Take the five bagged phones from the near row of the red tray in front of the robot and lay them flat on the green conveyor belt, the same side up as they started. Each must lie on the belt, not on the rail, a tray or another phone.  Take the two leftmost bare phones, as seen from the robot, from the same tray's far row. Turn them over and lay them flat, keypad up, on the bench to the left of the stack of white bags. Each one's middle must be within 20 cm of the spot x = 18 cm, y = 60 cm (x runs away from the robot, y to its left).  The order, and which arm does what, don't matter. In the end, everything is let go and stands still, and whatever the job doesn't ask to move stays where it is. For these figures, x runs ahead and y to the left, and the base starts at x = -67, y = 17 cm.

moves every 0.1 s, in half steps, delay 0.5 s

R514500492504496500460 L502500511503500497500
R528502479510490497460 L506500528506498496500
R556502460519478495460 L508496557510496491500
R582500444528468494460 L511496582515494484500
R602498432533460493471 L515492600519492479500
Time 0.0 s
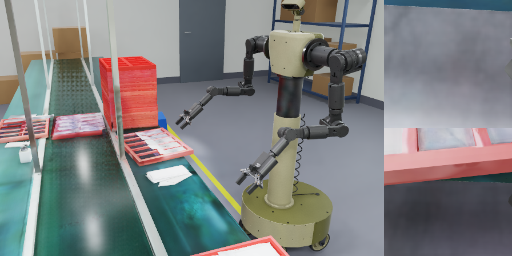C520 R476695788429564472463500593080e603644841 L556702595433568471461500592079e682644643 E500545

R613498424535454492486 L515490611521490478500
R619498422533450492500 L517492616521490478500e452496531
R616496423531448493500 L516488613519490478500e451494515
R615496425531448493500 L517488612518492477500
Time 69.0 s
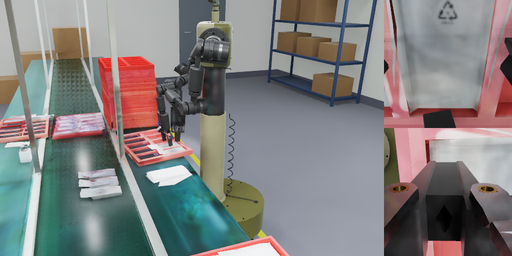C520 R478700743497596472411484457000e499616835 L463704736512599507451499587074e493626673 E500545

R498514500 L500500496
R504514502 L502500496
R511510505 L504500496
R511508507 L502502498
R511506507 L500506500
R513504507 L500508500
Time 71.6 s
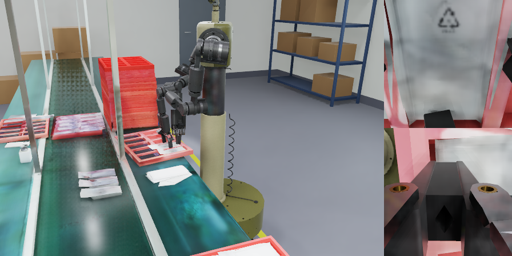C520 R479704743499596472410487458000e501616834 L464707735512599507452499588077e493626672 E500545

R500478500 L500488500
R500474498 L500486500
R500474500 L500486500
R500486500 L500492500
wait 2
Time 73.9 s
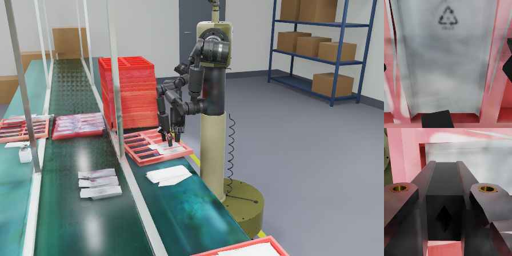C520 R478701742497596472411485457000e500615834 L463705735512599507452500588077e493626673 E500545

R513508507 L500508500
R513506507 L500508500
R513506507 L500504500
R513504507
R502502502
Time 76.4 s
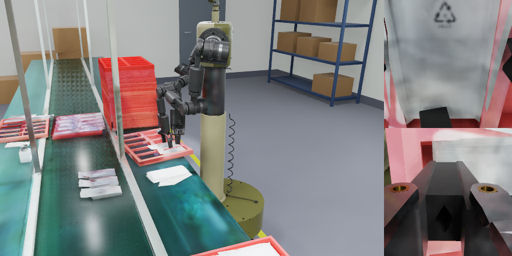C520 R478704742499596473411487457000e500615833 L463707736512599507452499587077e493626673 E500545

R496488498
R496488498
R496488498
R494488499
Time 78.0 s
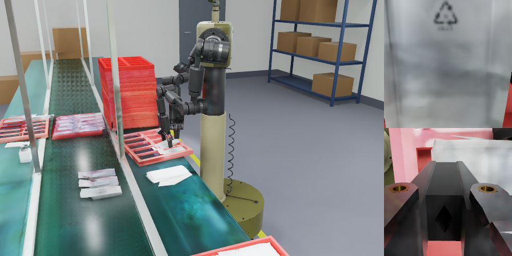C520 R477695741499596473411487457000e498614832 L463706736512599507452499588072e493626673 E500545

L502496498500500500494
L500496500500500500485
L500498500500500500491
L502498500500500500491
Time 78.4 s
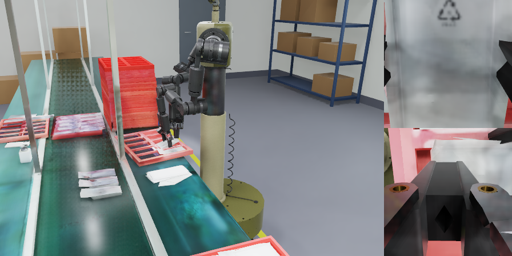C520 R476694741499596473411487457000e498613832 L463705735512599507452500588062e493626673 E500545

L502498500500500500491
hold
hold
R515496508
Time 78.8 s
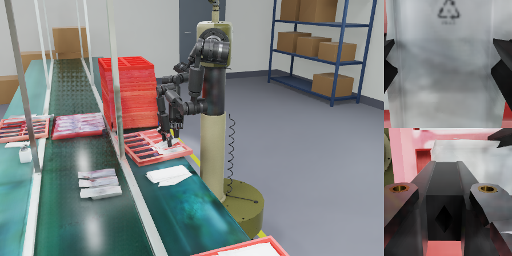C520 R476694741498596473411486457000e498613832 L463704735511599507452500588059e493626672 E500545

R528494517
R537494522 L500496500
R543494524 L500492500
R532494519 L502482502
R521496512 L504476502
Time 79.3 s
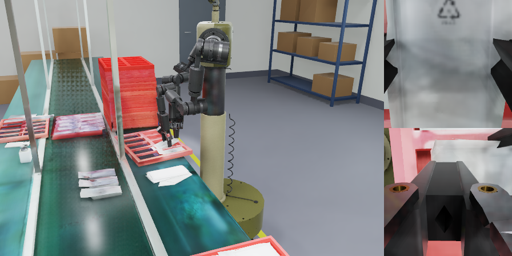C520 R476693741498596472411485456000e498614832 L463704735511599507452500587059e493626672 E500545

R511498505 L502472500
R504500502 L500468496
L490460467
L481452440
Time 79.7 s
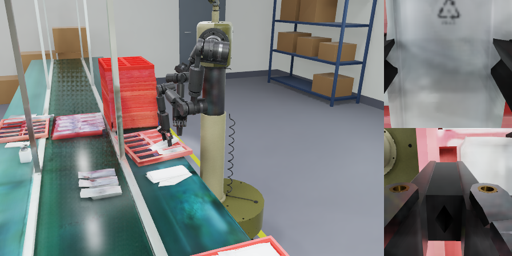C520 R482691744497596472411484457000e499616837 L463703735511599507452500587059e493626673 E500545

L472472406
L468494385
L464500375
L465500377
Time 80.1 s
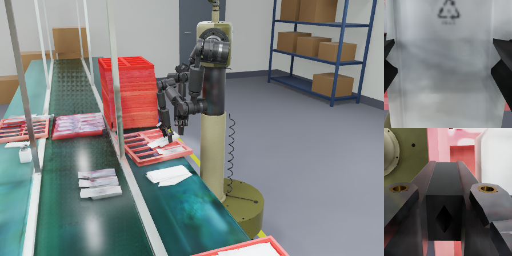C520 R483690746497596472411484457000e500616838 L464696734512599507452500588059e492626672 E500545

L465500377498500500490
L464502375496502502490
L465502377496502504490e518490422
L465502377499502506490e522488425
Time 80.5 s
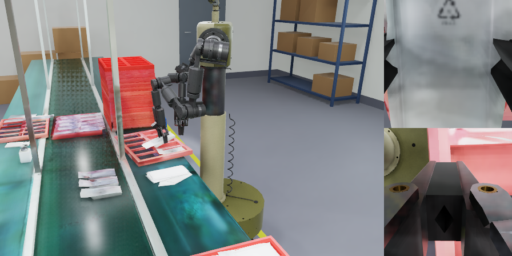C520 R483690746497596472411484457000e500616838 L457690714511599507452499588059e491627658 E500545

L467504377499502506490
L466508375497502506490
L465510377495502509490
L465510377495504509490
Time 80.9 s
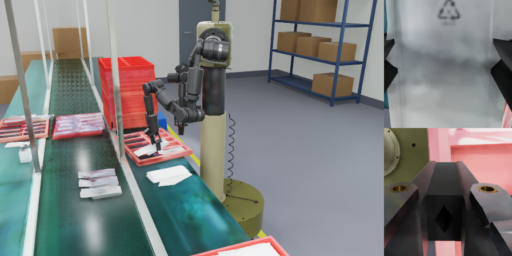C520 R483690746497596472411484457000e500616838 L450691687510599505453500588059e491625639 E500545

L466510377497504508490
L465510377497504508490e527474449
L464510375495504509490e524476457
L465508377495502509490
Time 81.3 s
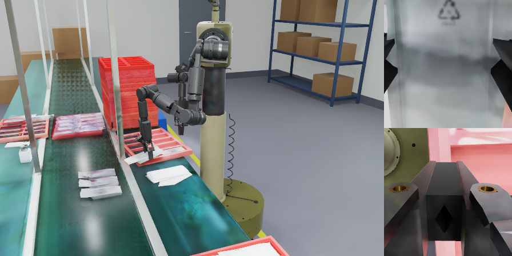C520 R483690746497596472411484457000e500616838 L442691661505600504456498590059e496621623 E500545

L465508377495504509490
L465510377497504510490
L465510377497504510490
L464508377495504509490
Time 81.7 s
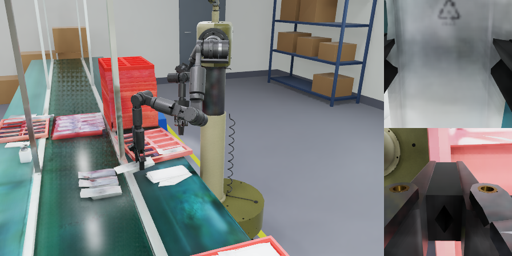C520 R483691746497596472411485457000e500617838 L434693634498600501460498591059e501614610 E500545

L465508379495502509490
L465508379497502508490
L463508381497502506490
L461506382497502506490
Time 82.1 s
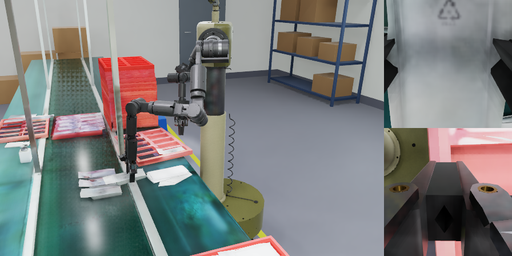C520 R483691746497596472411485457000e500617838 L426696608491600499464498593059e503608601 E500545

L468522405497502508490
L474538428497500506490e448492520
L486548461
L491550489
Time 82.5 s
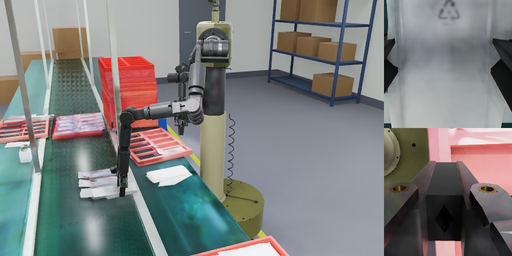C520 R483691746497596472411485457000e500617838 L419698581486599496467499594059e500601596 E500545

L496536498
L496520500
L496508500
L496500500
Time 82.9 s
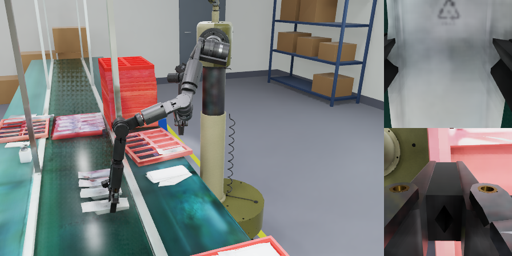C520 R483691746497596472411485457000e500617838 L415705561482598493468501595059e490597597 E500545

hold
hold
L500498500500502502518
L500498500500502502518
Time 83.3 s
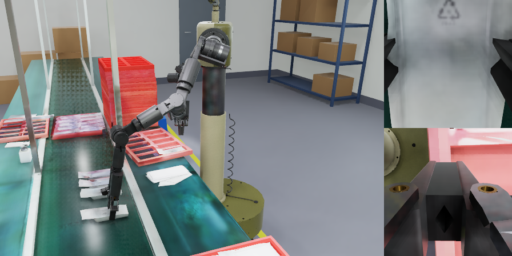C520 R483691746497596472411485457000e500617838 L413712561481598494468500595059e484598601 E500545

L502502498500500500515
L498500498500500500506
hold
hold
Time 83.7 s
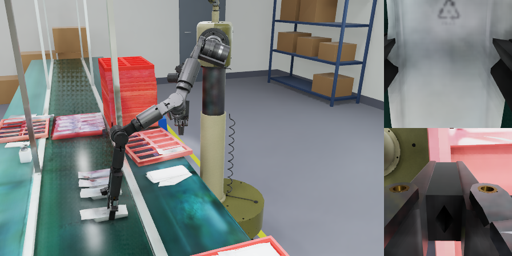C520 R483691746497596472411485457000e500617838 L413712561481598494468500595059e483597602 E500545

hold
L500486500
L500470500
L507444513502496498500
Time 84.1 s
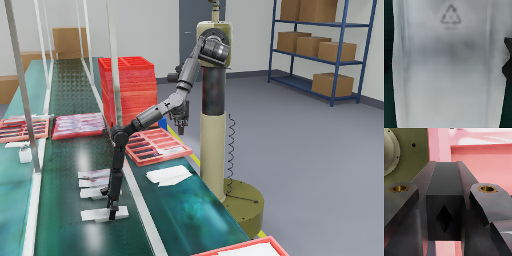C520 R483691746497596472411485457000e500617838 L413712560481598494468500595074e484597601 E500545

L513422529504494496500
L527438565503494494500
L535460601503494492500
L542474614505494489500
L541478618505492491500
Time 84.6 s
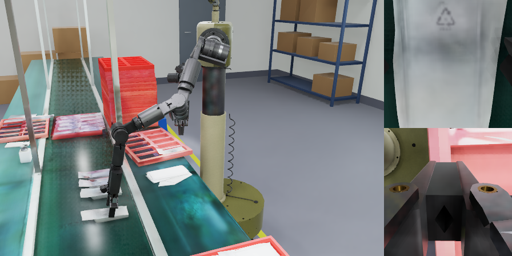C520 R483691746497596472411485457000e500617838 L412707562481598495467499595074e488598599 E500545

L537480619505492491500
L537480619505490491500
L537478619505490491500e502540538
L537480619505490491500e495540545
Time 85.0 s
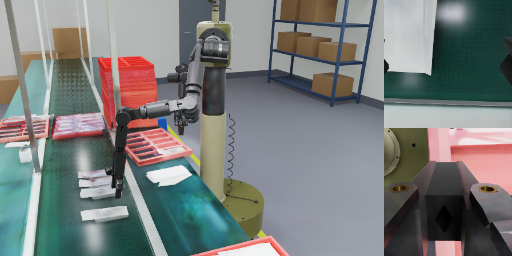C520 R483691746497596472411485457000e500617838 L418695578486599496462498592074e499600596 E500545

L535486621505490491500
L535490621505490489500
L533494623505490489500
L533498623505490491500
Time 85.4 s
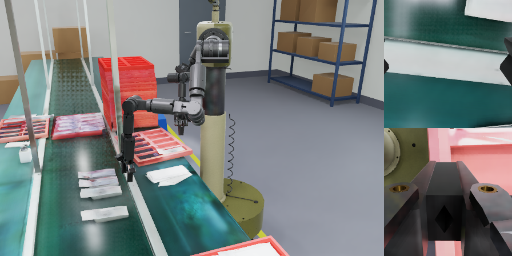C520 R483691746497596472411485457000e500617838 L426690604492600500454497589074e502606600 E500545

L533500623505492491500e488542580
L535500625505492491500e489542590
L533500625505492491500
L533500625503492494500
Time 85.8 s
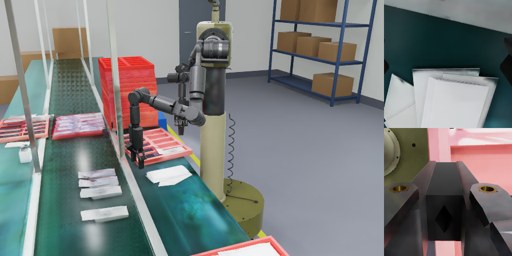C520 R483691746497596472411485457000e500617838 L435687631500600503446498584074e501615611 E500545

L533498623501494494500
L533498625503496494500
L534498627e506518598
L535500623e513514599
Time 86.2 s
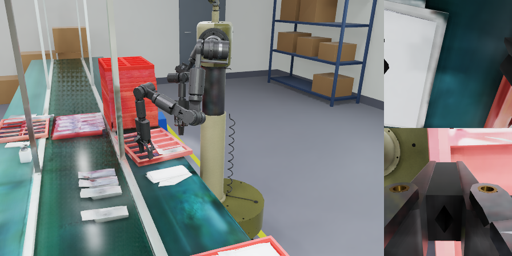C520 R483691746497596472411485457000e500617838 L442687658506600507439499579074e498623627 E500545

L535500623
L535500623
L533498621
L533498619
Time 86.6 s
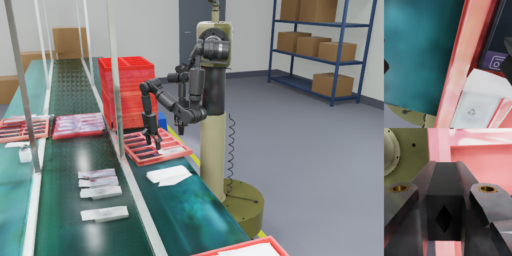C520 R483691746497596472411485457000e500617838 L449687685510599509435499576074e497628645 E500545

L527504600
L521510580e483490528
L511516547e476492501
L504520518
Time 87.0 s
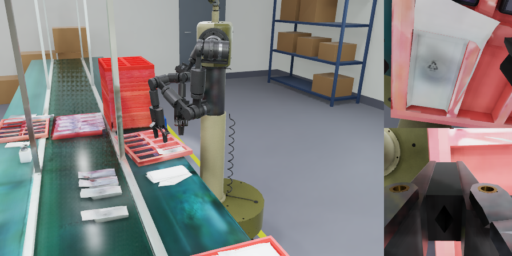C520 R483691746497596472411485457000e500617838 L457687711510599509435500576074e499629664 E500545

L503512506
hold
hold
hold
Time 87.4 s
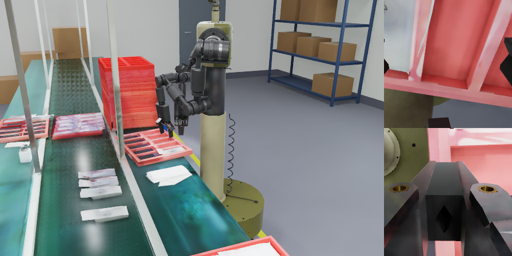C520 R483691746497596472411485457000e500617838 L463689731510599510435499576074e498627675 E500545

B497504496
B495508492
B492512488
B490515487
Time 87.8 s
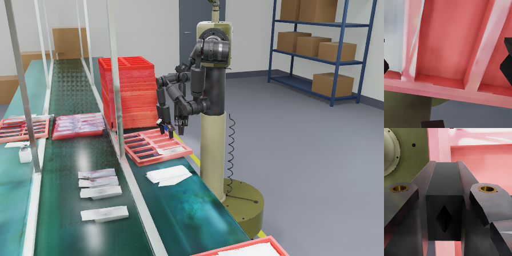C520 R483691746497596472411485457000e500617838 L463691733510599510436499576074e497627674 E500545

B489516486
B489516486
B489516486
B489515486
B489515485
B489515486
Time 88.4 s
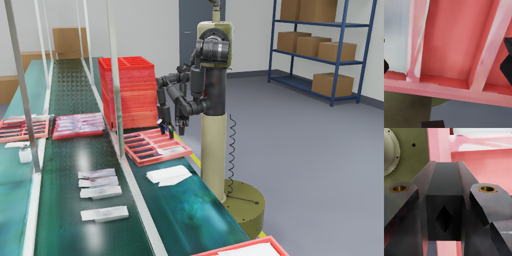C520 R484691744496596472410485458000e503617836 L464691731511599509437499578074e497627673 E500545

B489515486
B489516485
B489516485
B489516485
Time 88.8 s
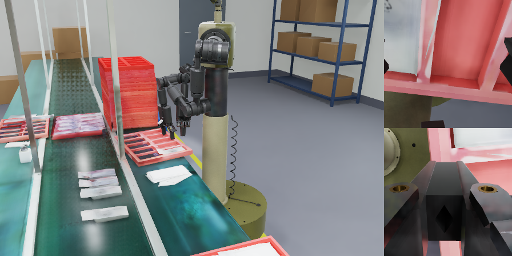C520 R486691741496596472409485461000e507617833 L466691729511599509439499579074e497627670 E500545

B489515486
B489515486
B489515486
B489515486
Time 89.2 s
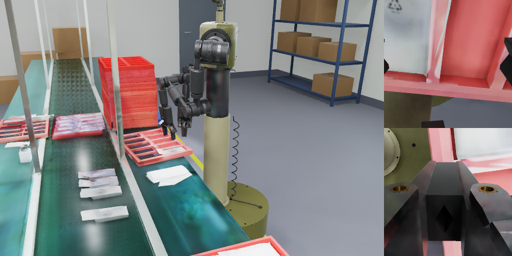C520 R488691739495596472408485463000e512617830 L468691727511599509441499581074e497627667 E500545

B488515486
B488515486
B488516485
B489516485
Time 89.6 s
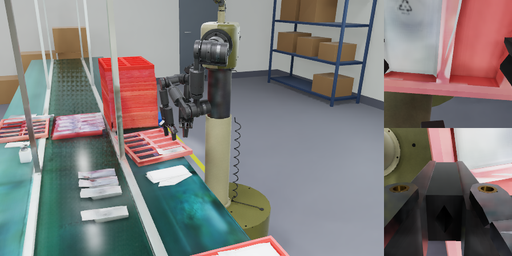C520 R490691736494596472407485466000e516617826 L469691725511599508444499583074e497627664 E500545

B489516485
B489516486
B489515486
B490516486
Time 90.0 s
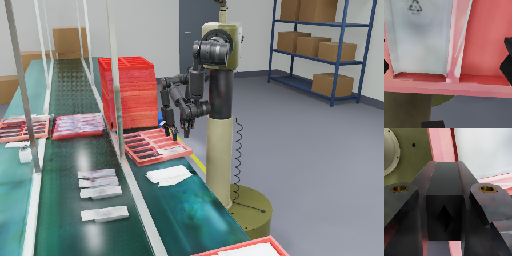C520 R492691733493596473406485469000e521617823 L471691723512599508446499584074e497627661 E500545

B490516486
B490516486
B493512490
B496508494
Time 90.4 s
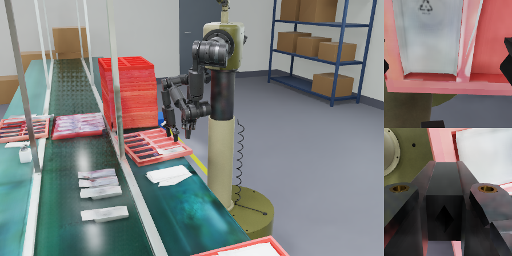C520 R494691730493596473405485471000e525617819 L472691721512599508449499586074e496627658 E500545

hold
hold
hold
hold
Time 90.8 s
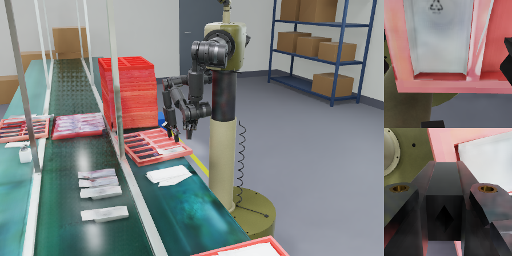C520 R496691728492596473405485474000e529617816 L474691719512599507451499587074e496627656 E500545

hold
R496504499501498502500 L497506499
R493506498501496502500 L497514499
R486516496500492500500 L497534497
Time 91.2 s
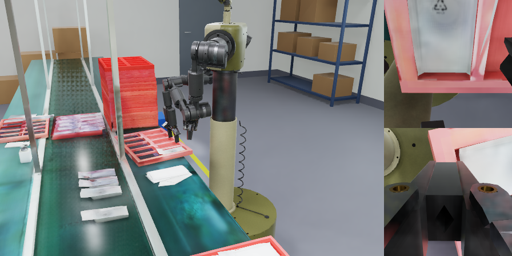C520 R496691727492596473405485475000e530617815 L474691718512599507452499587074e496627655 E500545

R477522493498488501500 L496548493e485502473
R472526492498486501500 L498548494e483502474
R470530491500484500500 L499544496
R476526491500486500500 L499530498
R482520491499488498500 L500518500
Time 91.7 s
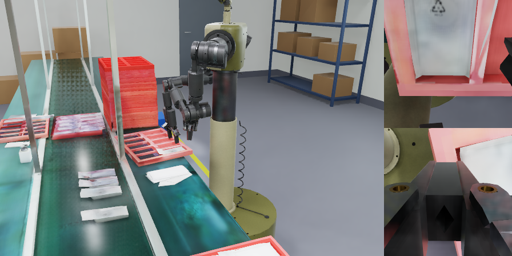C520 R496692727492596473405484472000e530616814 L474693718512599507451499587074e496627654 E500545

R487514493499492498500 L500508500
R492508496
R497504499
hold
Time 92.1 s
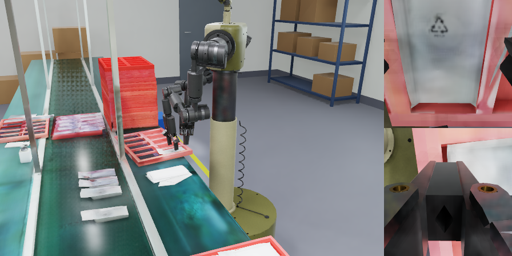C520 R491699725495596472409484461000e528615812 L473703717512599507451499587074e494628650 E500545

hold
hold
R497502499 L501500497
R494504495
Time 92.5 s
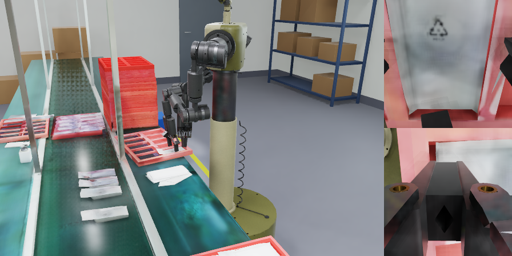C520 R488701724497596472411485457000e527613809 L473705717512599507451499587074e494628650 E500545

R500508500 L501500497
R508510504 L501500497
R513508507 L501504497
R513506507 L501506497
R513504507 L502508499
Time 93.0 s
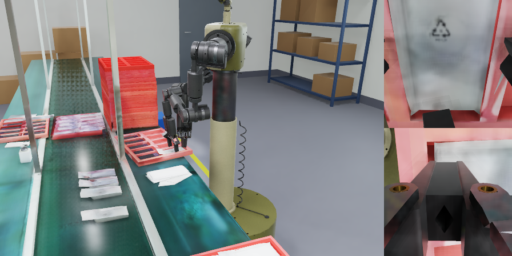C520 R488702724497596472411485457000e527613809 L473705717512599507451500587074e494628649 E500545

R513504508 L500508500e489498493
R503504503 L499508498e489498493
R492502496 L499506498
R489502493
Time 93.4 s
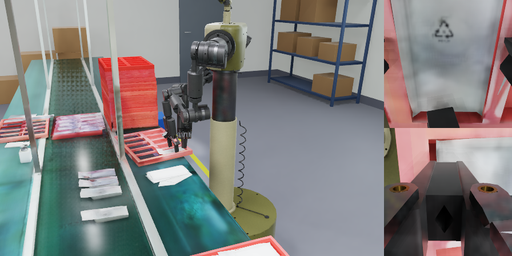C520 R489703724497596471411484457000e527614809 L474705716512599507451500587074e495628649 E500545

R489502493
R490498495
R492498496
R492498496
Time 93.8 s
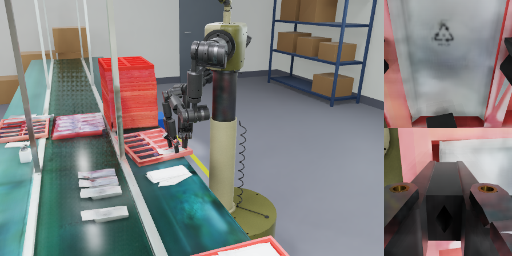C520 R489703725496596471411483457000e528614810 L474707716512599507452500588074e494628648 E500545

R492498496
R492498496
R492498496
R492498496
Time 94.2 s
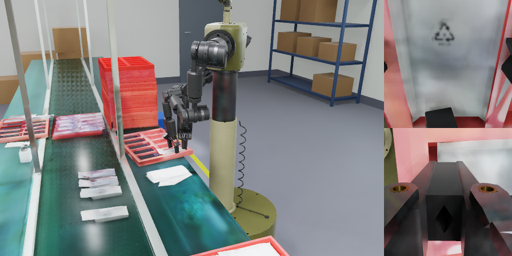C520 R489704724497596471411485457000e527614808 L474707716512599507452500588076e494628648 E500545

R492498496
R492496496
R494492495
R495492497
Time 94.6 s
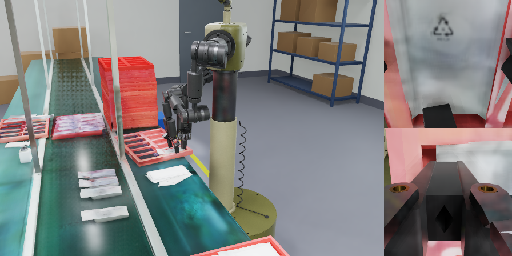C520 R488704723498596471411485457000e527613807 L474707716512599507452500588076e494628648 E500545

R494492500
R496490499
R496490499
R495488497
